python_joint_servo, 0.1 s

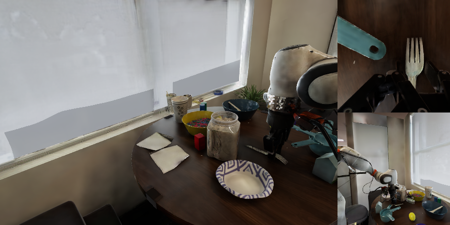R joints 7 -16 -4 -144 -3 128 14, 432 21 18, 0 0 -100, 14 99 0, 39. Camera 299 608 420, 68 -62 -39, -69 -71 -9
arm.servo_j([0.126, -0.274, -0.076, -2.509, -0.044, 2.227, 0.238])
arm.gripper.move(0.039)

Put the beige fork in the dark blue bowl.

arm.servo_j([0.127, -0.277, -0.074, -2.508, -0.044, 2.219, 0.239])
arm.gripper.move(0.040)
